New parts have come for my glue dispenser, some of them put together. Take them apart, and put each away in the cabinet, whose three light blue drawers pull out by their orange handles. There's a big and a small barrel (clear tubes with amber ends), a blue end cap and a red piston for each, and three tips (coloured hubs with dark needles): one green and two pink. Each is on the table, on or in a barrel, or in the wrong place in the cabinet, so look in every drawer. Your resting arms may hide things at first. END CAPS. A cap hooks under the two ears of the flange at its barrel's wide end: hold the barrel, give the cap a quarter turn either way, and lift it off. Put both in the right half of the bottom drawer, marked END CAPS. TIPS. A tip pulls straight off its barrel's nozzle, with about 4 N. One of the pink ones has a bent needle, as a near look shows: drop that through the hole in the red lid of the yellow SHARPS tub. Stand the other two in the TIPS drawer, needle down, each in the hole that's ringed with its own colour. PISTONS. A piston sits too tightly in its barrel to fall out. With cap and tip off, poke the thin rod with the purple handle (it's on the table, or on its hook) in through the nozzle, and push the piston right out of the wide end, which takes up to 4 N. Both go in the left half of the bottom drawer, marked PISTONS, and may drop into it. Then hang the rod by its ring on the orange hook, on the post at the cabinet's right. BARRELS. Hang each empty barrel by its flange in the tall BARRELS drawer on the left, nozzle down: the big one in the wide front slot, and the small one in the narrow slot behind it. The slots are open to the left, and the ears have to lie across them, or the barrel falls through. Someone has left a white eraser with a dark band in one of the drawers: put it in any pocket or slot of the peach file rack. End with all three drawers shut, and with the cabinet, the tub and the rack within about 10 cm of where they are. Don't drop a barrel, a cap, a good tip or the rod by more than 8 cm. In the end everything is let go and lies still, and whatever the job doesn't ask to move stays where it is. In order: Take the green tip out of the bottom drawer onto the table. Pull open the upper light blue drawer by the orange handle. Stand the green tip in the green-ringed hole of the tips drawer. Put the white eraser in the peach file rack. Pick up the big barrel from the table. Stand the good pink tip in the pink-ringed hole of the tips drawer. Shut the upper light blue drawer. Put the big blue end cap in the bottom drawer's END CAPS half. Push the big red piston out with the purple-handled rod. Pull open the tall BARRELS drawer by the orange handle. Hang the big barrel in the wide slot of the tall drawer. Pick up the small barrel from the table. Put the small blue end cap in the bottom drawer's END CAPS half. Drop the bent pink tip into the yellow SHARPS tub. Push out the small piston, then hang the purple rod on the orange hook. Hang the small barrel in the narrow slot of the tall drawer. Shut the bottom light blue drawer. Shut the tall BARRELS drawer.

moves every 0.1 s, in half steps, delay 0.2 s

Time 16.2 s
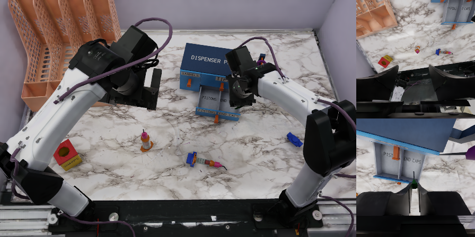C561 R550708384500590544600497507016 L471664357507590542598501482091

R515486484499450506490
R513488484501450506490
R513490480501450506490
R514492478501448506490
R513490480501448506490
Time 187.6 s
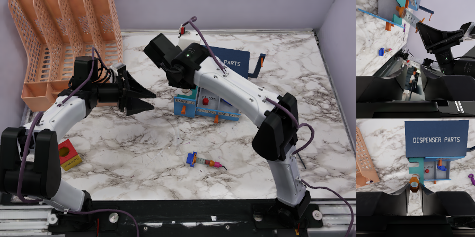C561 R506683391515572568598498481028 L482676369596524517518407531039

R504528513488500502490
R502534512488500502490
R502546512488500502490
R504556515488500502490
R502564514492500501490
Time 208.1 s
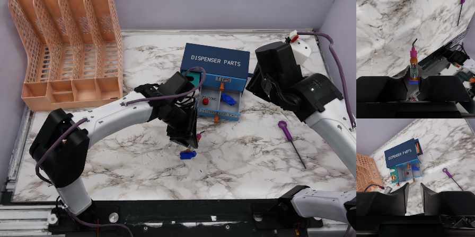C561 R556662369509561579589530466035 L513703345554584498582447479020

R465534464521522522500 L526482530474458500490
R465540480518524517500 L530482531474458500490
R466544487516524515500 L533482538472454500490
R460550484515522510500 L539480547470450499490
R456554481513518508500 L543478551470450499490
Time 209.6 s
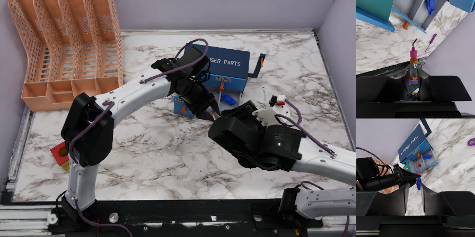C561 R537673352509543590570562464035 L530694365558582503573447544020

R509532497499502484500 L511498518491482503490
R510532498499502484500 L508500515491484503490
R509530495499502484500 L502502510493488503490
R511530496499500484500 L501504508495490505490
R511528496499500484500 L499504506497492506490
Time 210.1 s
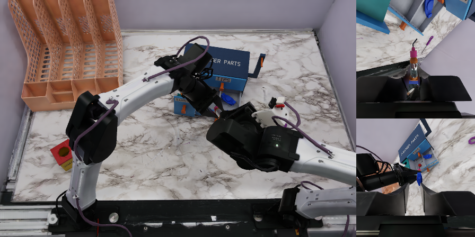C561 R536673351509542590568563463035 L532693367558582503569449551020

R510526498498500486500 L499504506497492504490
R506516499500500490500 L499504506499494504490
R502506498499500494500 L499504506499494504490
L499504506
L499504504
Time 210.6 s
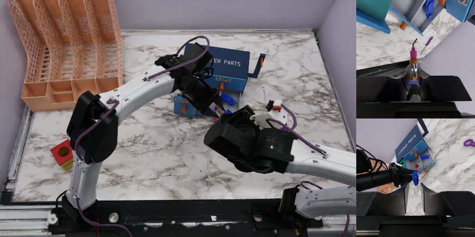C561 R538677351512542590572559463035 L532693367557582503568450553020

hold
R498494502
R498494502
R498494502
R498494502
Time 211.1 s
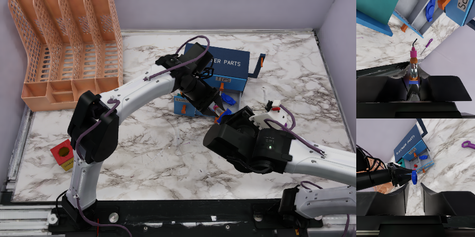C561 R538678351513543590573557463035 L532693368556583505568451555020

R498494502
R498494502
R497502508
R496510515
R495518521501498504500
R494526523
R497532520
R491528517498496502500
R490526515497494504500
R491526509495494503500
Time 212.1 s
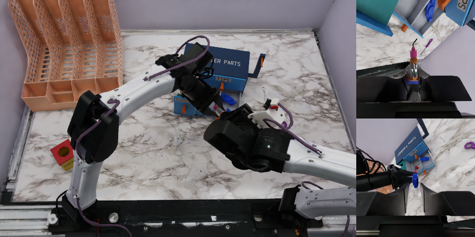C561 R538679354513540591573558463035 L532693368556583505568451555020

R493528509493494503500
R493526509493494503500
R493528509493494503500
R493526505494494501500
R492524501494494501500
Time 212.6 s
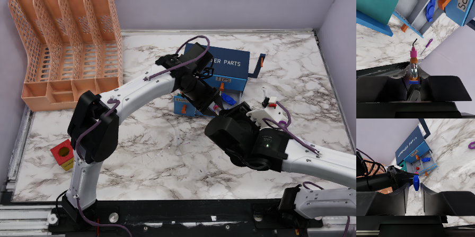C561 R537680357513539591572559464035 L532693368556583505568451555020

R492522499494494501500
R494522497494496501500
R496524497494496501500
R496524497494496501500
R496522497494496501500
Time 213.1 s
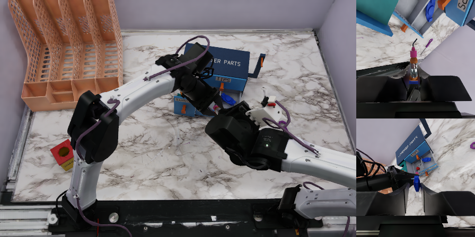C561 R537681358512539591572560465035 L532693368556583505568451555020

R496512499
R496504499
hold
hold
hold
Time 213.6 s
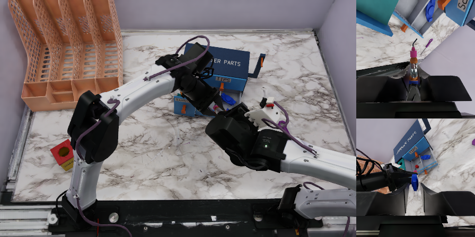C561 R536683357510542590572559464035 L532693368556583505568451555020

hold
R502500500500500498466
R502500500500500498466
R502500500500500498478
R500498500502500500493
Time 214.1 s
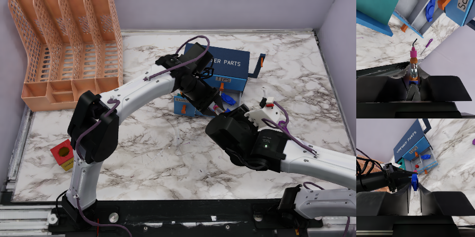C561 R536683357510542590573559464015 L532693368556583505568451555020

R500498500500500500493
R502498500500500500493
R500498500503496494493
R500498500504492490493
R500496502505484481493
R498496502507476471493
R498496502508470463493
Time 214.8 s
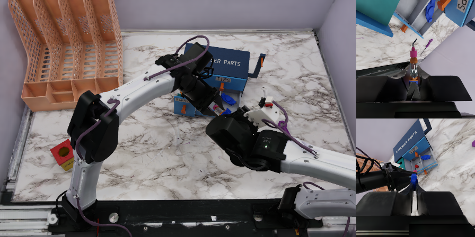C561 R536684357509541591575557466009 L532693368556583505568451555020

R496494501508466459493
R496494501509462457493
R496494501509462455493
R494494501509460453493
R494494501509460453493
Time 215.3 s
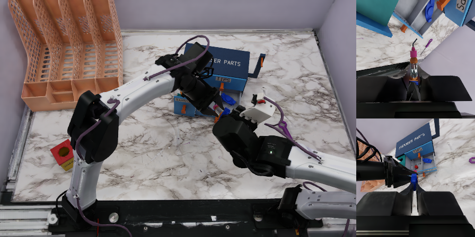C561 R536683358501536593589542483009 L532693369556583505568451554020

R494494501509460453493
R494496501509460453493
R492496501509460455493
R492496501509460455493
R492496501509460455493
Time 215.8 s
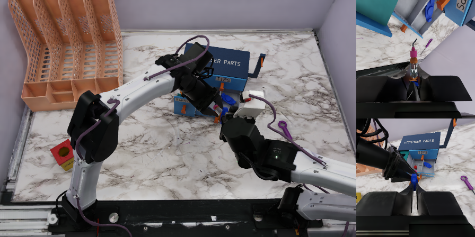C561 R535682358489532594598517506009 L532693369556583505568451554020

R490496500509460455493
R490496498509460455493
R490498498509460457493
R490498498509458457493
R490498498508458459493
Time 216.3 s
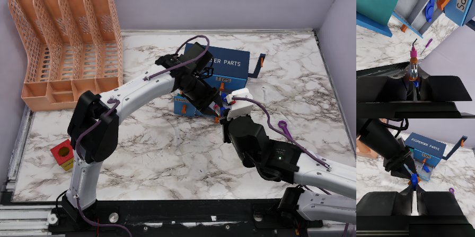C561 R534682358477532592595489528009 L532693369556583505568451554020

R490498498508458459493
R490500496509458457493
R490500496509460457493
R493500495509460457493
R493500495508466465493
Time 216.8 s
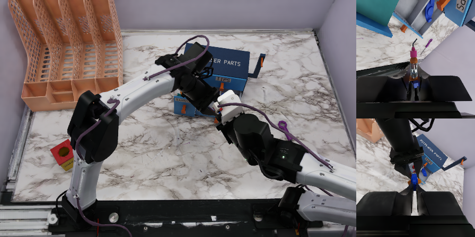C561 R533682358465535587581465547009 L532693369556583505568451555020

R495498495505470470493
R494498497503480482493
R494496497502486490493
R494496497499492496493
R496496497
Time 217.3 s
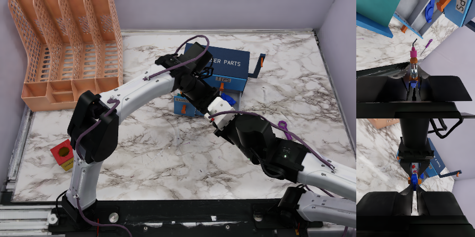C561 R532682358458538582564448556009 L532693369556583505568451555020

R496496497
R496496497
R497492495
R497490491
R500482486
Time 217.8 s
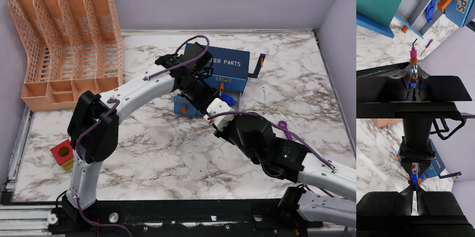C561 R532682358457539581562447558009 L532694369555583505568451555020

R501476478
R505466468
R506458462 L499500506
R505458466501504506493 L497500508
R506456475503506509493 L497500508
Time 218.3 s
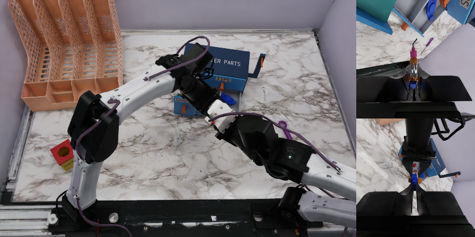C561 R533681355457542580559447560008 L532693367556583503568452555020

R506466487505508509493 L497500506
R503472494505508509493 L499500506
R500474500505506509493 L499500504
R496474501504506511493 L499500504
R493472503506504511493
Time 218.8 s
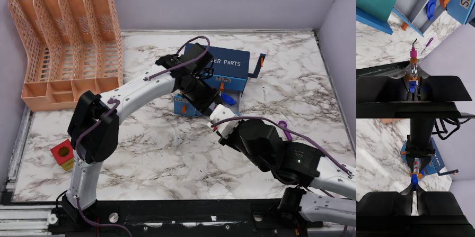C561 R534679350457543579558446561009 L532693367556583503568452555020

R491470503506504513493
R491470503506504513493
R493474503504504511493
R495482503505502509493
R495492503
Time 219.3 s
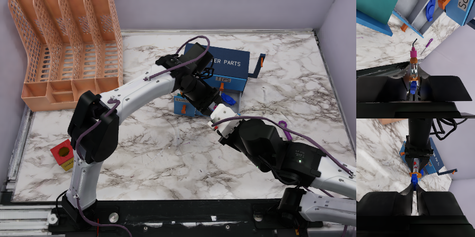C561 R534677350458542580560447560009 L532693368556583504568451555020

hold
hold
R500508500
R500508498
R500510498
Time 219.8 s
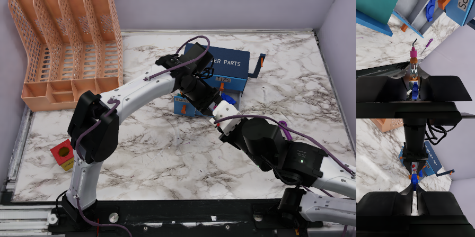C561 R534674351457538582563448558009 L532693368556583504568451555020

R500510498
R500510498
R502510498
R502510498
R503506509493496495493 L487500490500504498490
R505502517487494492493 L475500480500508498490
R509496536476488488493 L453498462501518496490
R511486548468484487493 L437478452504526488490
R504484541469480489493 L446462459506526485490
R499500534467472489493 L444458455507532481490
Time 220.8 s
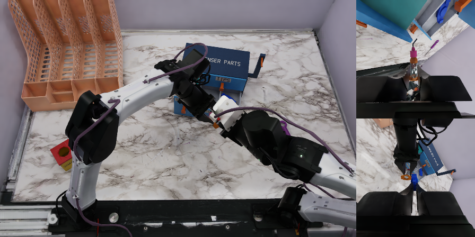C561 R536675355458544580562450560008 L528699364553585500571456555020

R498518528462468486493 L447464449507538479490
R498512524465470490493 L448478443505540483490
R503520535463472490493 L441482440503544482490
R501532535459468490493 L439478436503550480490
R500526526467472493493 L448478441501544484490
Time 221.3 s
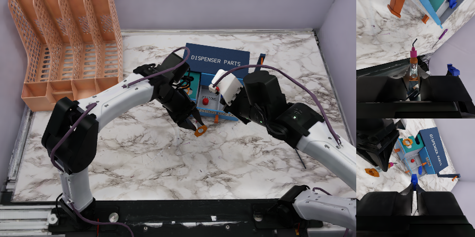C561 R538677366459563566554459573008 L516696357558582494576450542020

R502538529465472492493 L445480439499546484490
R504544527463470492493 L445480435499548484490
R504534529468474495493 L449484437496544485490
R507546533468476495493 L449482437496542485490
R506556523466476495493 L451480440497542483490
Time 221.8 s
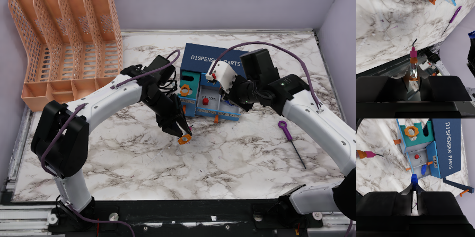C561 R539686375458578546543472586008 L506696349560578482580444523020

R506554527466476495493 L451480440497542483490
R507562531466478497493 L451480440495544483490
R508568526468480497493 L453478440495546483490
R507560519470482497493 L459478441493544483490
R504560515476484500493 L464480446491546482490
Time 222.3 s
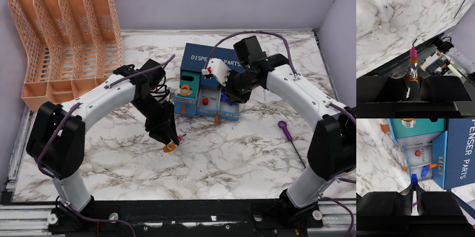C561 R541700384461588526533487594008 L498696342558576470580441505020

R500560512479486503493 L469480451491550480490
R497558504485490506493 L480480460489546482490
R494554501491492507493 L490482474488538484490
R492538501496494510493 L499480482490526486490
R493530495494496509493 L502478484489516490490
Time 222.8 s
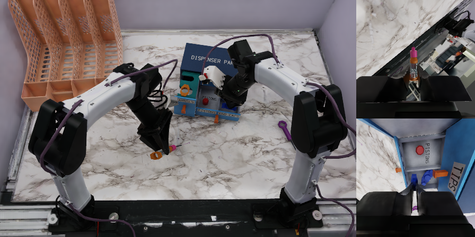C561 R542714388464593512526497596008 L492696335553573456575436484020

R493520493493496507493 L504478486489508492490
R493514491493496507493 L506478489487504492490
R496510487491496507514 L508480489487502494490
R496506485491498507509 L508480489487502494490
R499506484491498507508 L507484491489502494490
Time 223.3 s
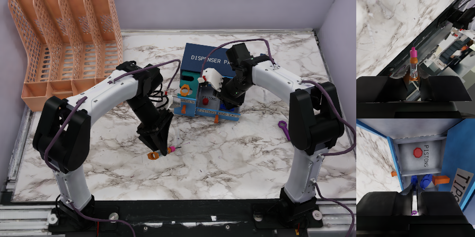C561 R542718390464592514525496597009 L491695334551572452572434478020

R497506483491498507500 L503488492492502497490
R499506484491498507500 L501494494
R500506486491498505500 L501496496
R504500488494498501500
R506492491
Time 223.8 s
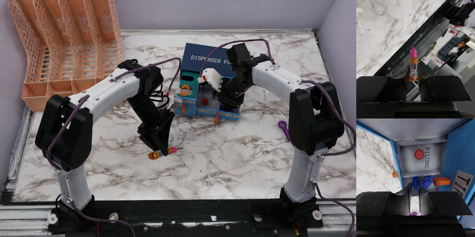C561 R541718389461591512525497597018 L491693333552568448570431481020

R507476493
R507466497
R506456501
R503448509
R500450512508502501500
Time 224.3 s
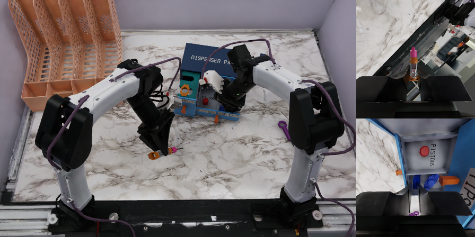C561 R542719386461592507524502597018 L491693333552567448570431481020

R500448514508502503500
R500446514508502503500
R499442516510502504500
R500442514510502502500
R500448512510500502500
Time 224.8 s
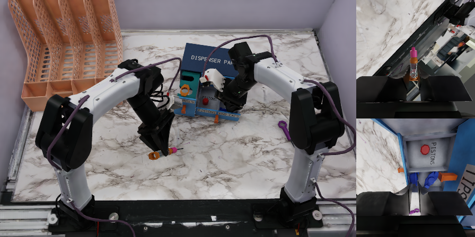C561 R542716386461592505524504597018 L492693333552567447570431481020

R500452512510500502500
R500454514512500502500
R498456514512502502500
R498458516512502502500
R498458516514502502500
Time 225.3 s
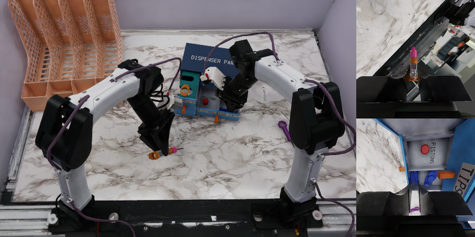C561 R542714385462592504524505597018 L492693333552567448570431481020

R498460516512502502500
R500470510510502502500
R501484508
hold
R502510498
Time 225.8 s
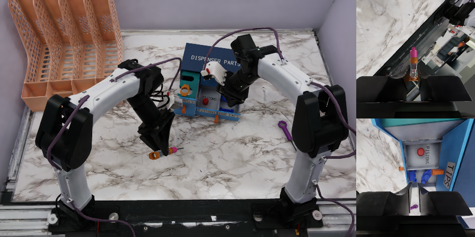C561 R542708387460591510524500597018 L492693333552568448570431480020

R502510498
R502510498
R502510498
R502510498
R502510498
R502510498
R502510498
R500510498
R500508498
